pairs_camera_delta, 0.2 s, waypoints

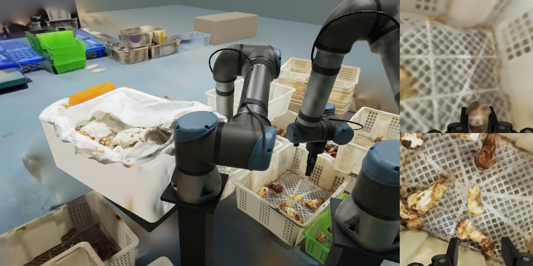R 485 168 1215, -1 85 53, 40 -48 78, 50. L 118 133 1504, -57 65 50, -49 -76 43, 22. Camera 979, 0 -86 -52

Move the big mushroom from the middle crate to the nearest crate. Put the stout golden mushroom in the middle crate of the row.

R: position x=+10 y=-67 z=-40 rotation rx=+1.3 ry=+1.1 rz=+2.1 grip=-1 | L: position x=+6 y=+33 z=+21 rotation rx=-0.4 ry=-0.6 rz=+0.7 grip=-1
